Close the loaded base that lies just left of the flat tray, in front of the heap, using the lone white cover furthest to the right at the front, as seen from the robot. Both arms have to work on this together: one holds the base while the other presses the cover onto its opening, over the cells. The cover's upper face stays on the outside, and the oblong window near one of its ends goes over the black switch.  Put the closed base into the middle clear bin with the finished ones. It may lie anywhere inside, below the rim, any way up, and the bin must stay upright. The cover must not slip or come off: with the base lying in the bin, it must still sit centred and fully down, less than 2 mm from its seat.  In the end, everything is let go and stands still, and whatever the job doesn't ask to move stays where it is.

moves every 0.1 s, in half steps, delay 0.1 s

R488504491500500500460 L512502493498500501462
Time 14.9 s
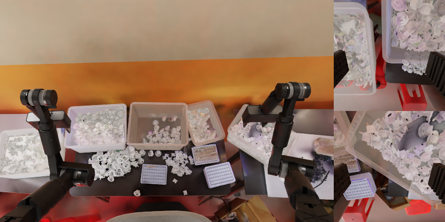C563 R606753363500600498600500503080e622747313 L387754354500600497600500507080e404749305

R477510482498500501460 L530510480494502499462
R452520466498502501466 L558516465493504498478
R432530451498504501484 L580522451490506497495
R409538438498502501493e460540465 L603528441488508497500
R398542429498502501500e512520469 L616530435486508498500
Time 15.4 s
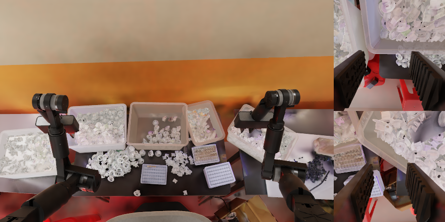C563 R594758356500600499600500499032e618751310 L399756347499600493600501505044e412752301

R398544426497502500500 L622532430485510496500
R408544426 L624530429485510496500
R411544426498500497500e569450523 L621534428486510498500
R414542427499502496500 L617538426486510498500e539530442
R417544424498508497500 L607548423489508498500
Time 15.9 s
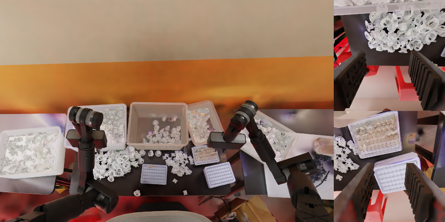C563 R565769336498600497600502494030e627749308 L429763332498599483600502499043e430758289

R417548422494514499500e462512498 L597556423492510499500
R420554415491522502500e453532483 L593568421492510499500
R421558407490530503500 L588576420492508499500
R426560403488534504500 L586578417493508500500
R426562400486536505500 L586578417494508499500
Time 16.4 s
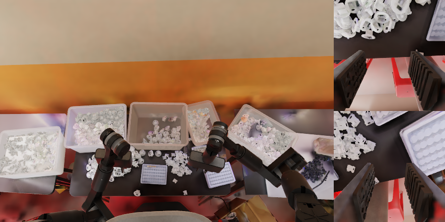C563 R545783315497600492596501471030e621752306 L454779314497598479600501492043e434767272

R436556410487532502500 L576568424494508499500e488526439
R445550419490528503500 L565560433493506500500e481520457
R460534442492518503500 L538544454496504501500
R476522461494510502500e491510484 L527528465
R490510483497506500500e500498503 L513514481
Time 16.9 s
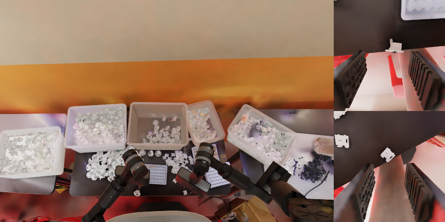C563 R531795296491599486585501448030e613763292 L470793300497597477599500487043e433772260

R499502496 L503504488e491502504
R501500502 L500500493e490502507
L498502497
L501502494
L501500494
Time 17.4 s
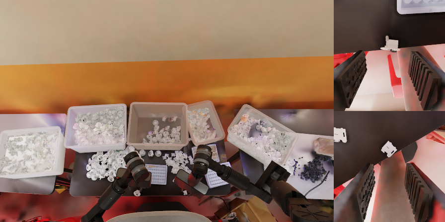C563 R530796295490599486584501446030e613763293 L471795298497597477599500487043e431772259

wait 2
R500504500500510500500 L500506497498504501500
R500506500502518499500 L502512496498508504500
R503512500502538496500 L505522496498512504500
R504518502504556495500e527486517 L506530495498514504500e471504519
R505526504504566495500e538478524 L502530493499510506500e469504518
R508530507504574495500 L496528495501508504500
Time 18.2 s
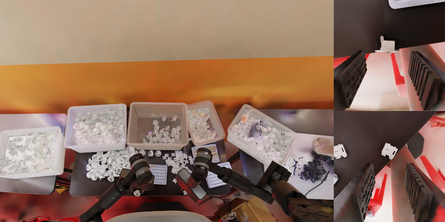C563 R530798295489599491560500420030e615763292 L473799297492597475598502479043e429773260

R506530505502558499500 L498524494
R502530499500544503500e518510474 L496520495
R503526498498526501500 L496516495
R502522496499508498500 L496514495
R499516498e495514476 L498510497
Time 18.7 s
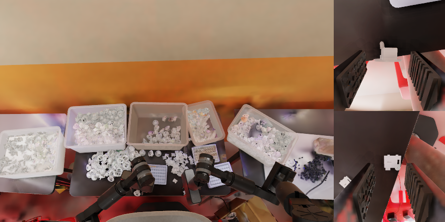C563 R530805297486599498522501402030e620763291 L473804296491597476597503477043e425774261

R499510498e495514476 L499508498e489500508
R498504497 Le490500510
hold
hold
hold
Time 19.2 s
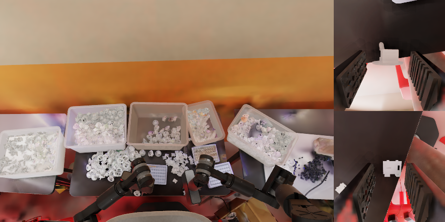C563 R530807297487599498521501402030e620764288 L472806296491596475597503476043e423774261

R502504499 L500502500
R500506500 L500502500
R500508500 L499506498503500500500
R499510498 L499510498
R500512497 L498512497
R500510497e500508483 L498512497
R500506500e498508484 L499508498
